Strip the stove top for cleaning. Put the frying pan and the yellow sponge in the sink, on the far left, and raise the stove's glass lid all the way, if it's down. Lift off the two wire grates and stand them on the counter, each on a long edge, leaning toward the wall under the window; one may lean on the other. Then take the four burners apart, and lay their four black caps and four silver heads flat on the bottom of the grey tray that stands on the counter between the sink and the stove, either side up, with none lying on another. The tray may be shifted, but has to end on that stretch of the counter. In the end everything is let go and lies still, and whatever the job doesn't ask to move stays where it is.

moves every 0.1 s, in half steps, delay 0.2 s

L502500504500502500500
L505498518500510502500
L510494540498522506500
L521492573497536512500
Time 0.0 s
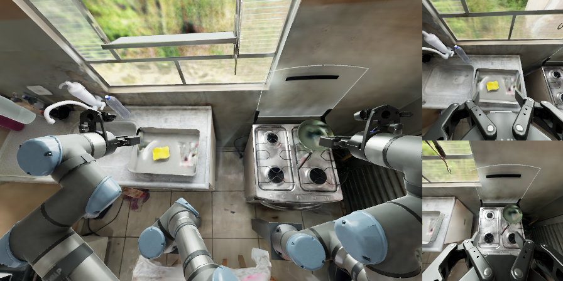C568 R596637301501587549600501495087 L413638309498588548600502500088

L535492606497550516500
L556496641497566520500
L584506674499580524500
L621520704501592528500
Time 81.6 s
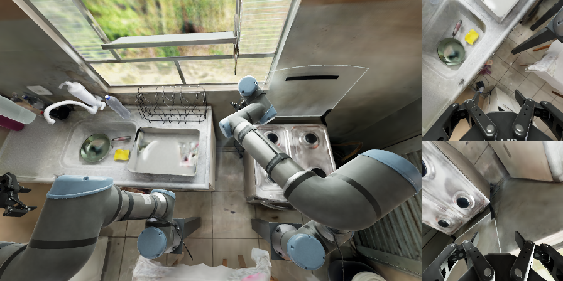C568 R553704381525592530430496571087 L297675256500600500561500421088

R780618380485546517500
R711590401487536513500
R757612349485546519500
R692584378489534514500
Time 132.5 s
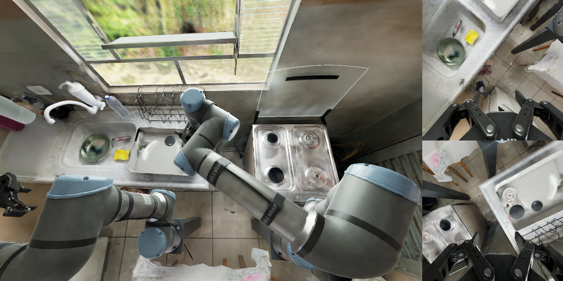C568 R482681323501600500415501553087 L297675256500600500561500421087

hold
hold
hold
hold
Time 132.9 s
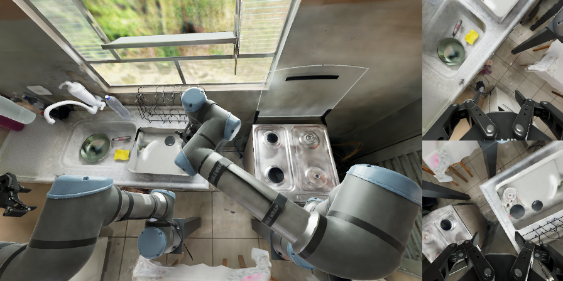C568 R483680323501600500415501553087 L297675256500600500561500421087

R506506508500502500500
R529522533500508500500
R565544571500518500500
R613576615500530500500
R669606654500540500500
R646590629500534500500
R694610647500542500500
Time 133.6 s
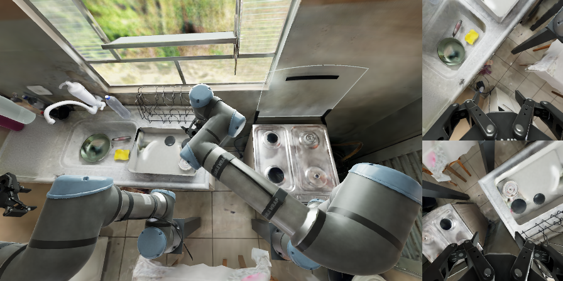C568 R490684330500600500419500559087 L297675256500600500561500421087

R649584607500532500500
R707608623500542500500
R662586591500532500500
R732614604500544500500
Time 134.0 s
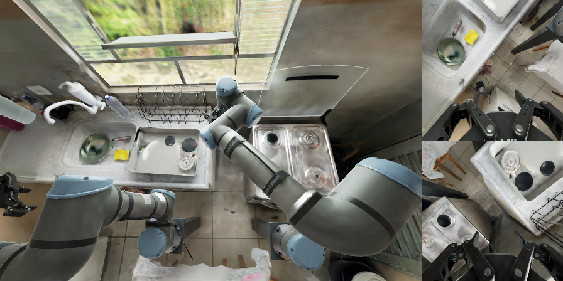C568 R511696347500600500429500571087 L297675256500600500561500421087

R683590576500534500500
R755618581500546500500
R700592557500536500500
R770620554500546500500
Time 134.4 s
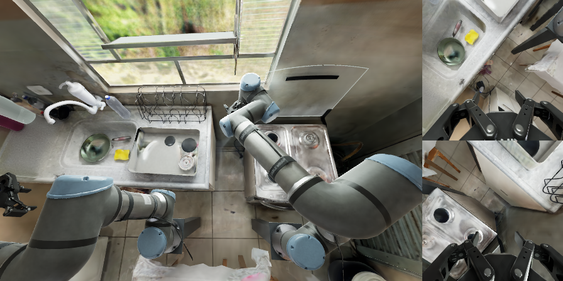C568 R534708359500600500442500581087 L297675256500600500561500421087

R709594535500536500500
R773618524500546500500
R712592511500536500500
R769614494500544500500
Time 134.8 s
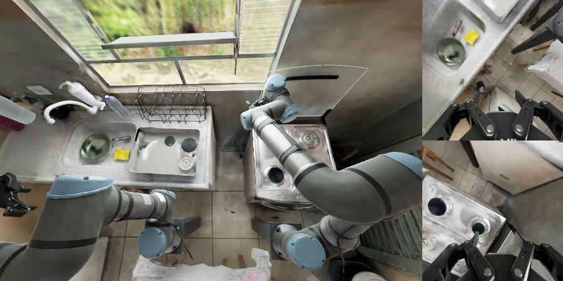C568 R563720366500600500457500590087 L297675256500600500561500421087

R705588489500534500500
R752606467500542500500
R691582470500532500500
R727596448498538500500
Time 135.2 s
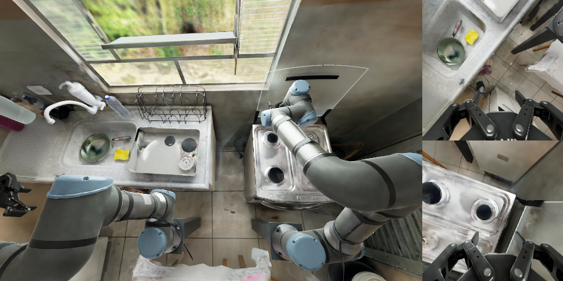C568 R592732367500600500472500596087 L297675256500600500561500421087

R741604429498542500500
R693584438498534500500
R691584426500534500500
R663574427500530500500
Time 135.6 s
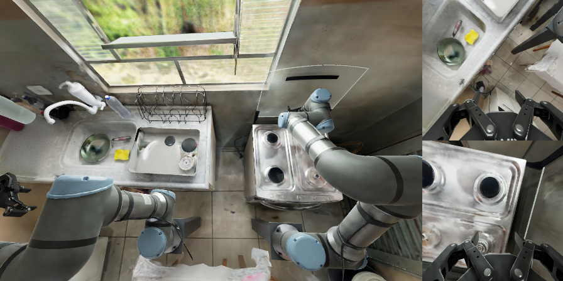C568 R618743361500600500488500599087 L297675256500600500561500421087

R633560438500524500500
R592544454500516500500
R555528472500510500500
R529516485
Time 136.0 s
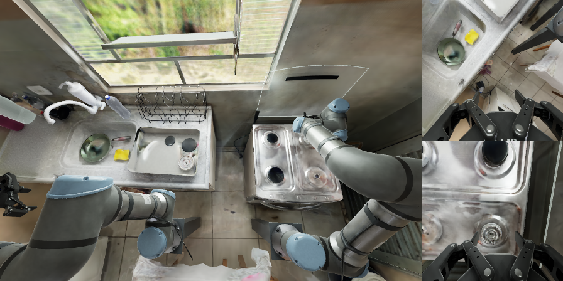C568 R639751353500600500501500600087 L297675256500600500561500421087

R512510493
R504506496
R502506498
R500504498
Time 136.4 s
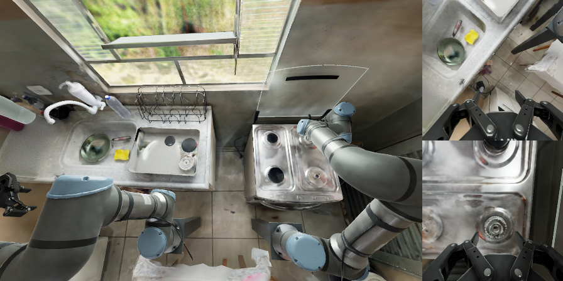C568 R644753351500600500504500600087 L297675256500600500561500421087

hold
hold
hold
hold
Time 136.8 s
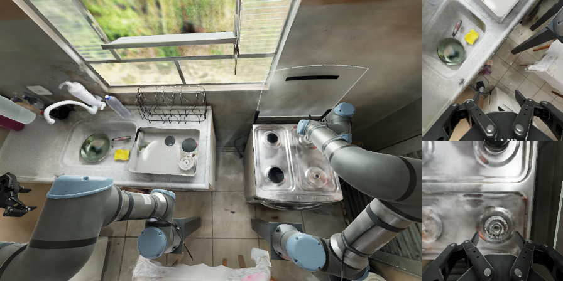C568 R644754350500600500504500600087 L297675256500600500561500421087

hold
R500510502
R500522500
R500526502
R498534500
R498538500
R498534500
R498538500
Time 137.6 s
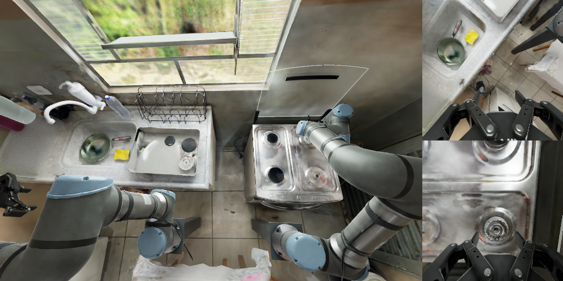C568 R644757350500600500504500600087 L297675256500600500561500421087

R498540500
R500534500
R500524500
R500514500
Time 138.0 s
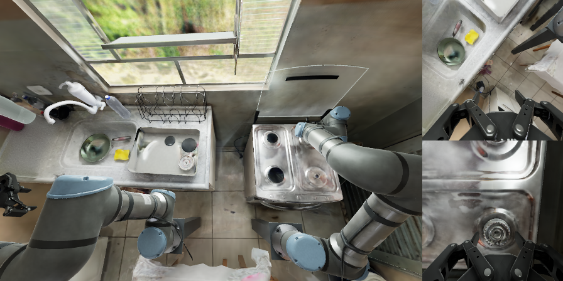C568 R644762350500600500504500600087 L297675256500600500561500421087

R500508500500500500460
R500504500500500500460
R500502500500500500460
hold
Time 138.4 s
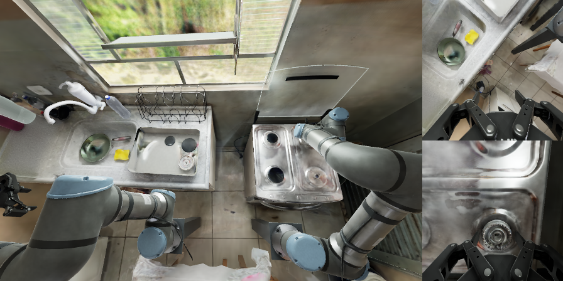C568 R644764350500600500504500600087 L297675256500600500561500421087

R500498500500500500460
R500498500500500500460
R500498500500500500460
R500500500500500500460
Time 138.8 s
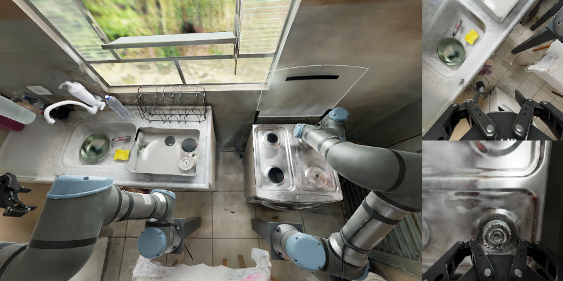C568 R644764350500600500504500600071 L297675256500600500561500421087

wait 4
R498472500
R496444500
R466410491
R437386485
R401378474
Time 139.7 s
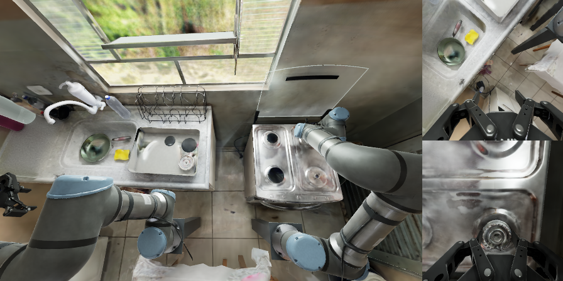C568 R644762350500600500504500600071 L297675256500600500561500421087

R375380466
R397410471
R387412469
R379412467
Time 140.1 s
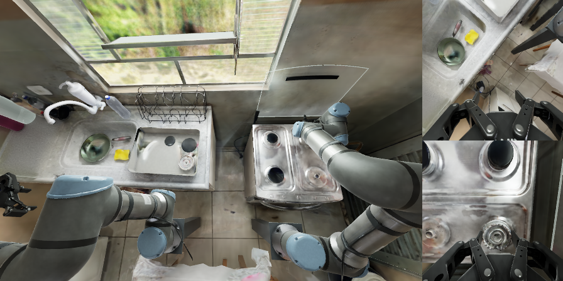C568 R633748348500600500504500600071 L297675256500600500561500421087

R363404464
R352398459
R383420469
R381418467
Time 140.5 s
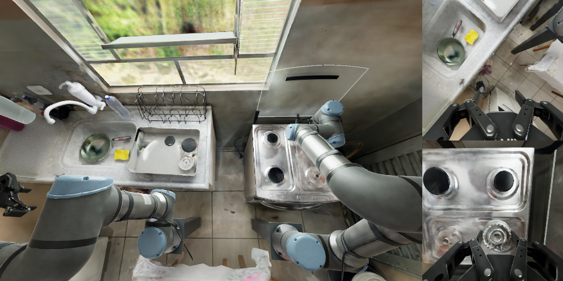C568 R619737344500600500504500600071 L297675256500600500561500421087

R377414465
R364406462500502500490
R352398459
R383420467
